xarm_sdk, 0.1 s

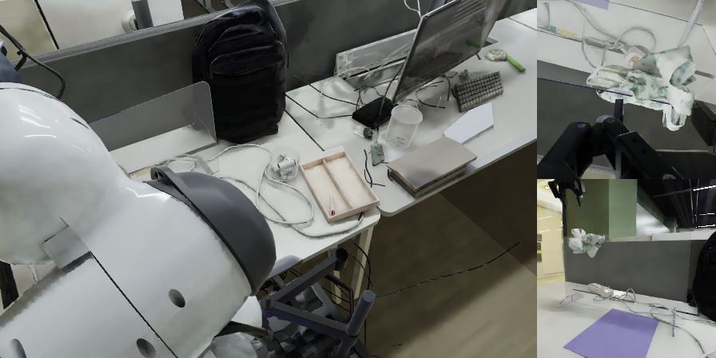R 505 140 511, 47 4 -88, -23 97 -8, 65. Camera -211 -25 981, 58 -33 -75, -50 -87 0
arm.set_servo_cartesian([505.4, 140.1, 511.0, -175.0, 27.6, -164.3])
arm.set_gripper_position(628)

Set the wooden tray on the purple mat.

arm.set_servo_cartesian([463.2, 102.6, 500.0, -177.4, 25.5, -166.3])
arm.set_gripper_position(626)
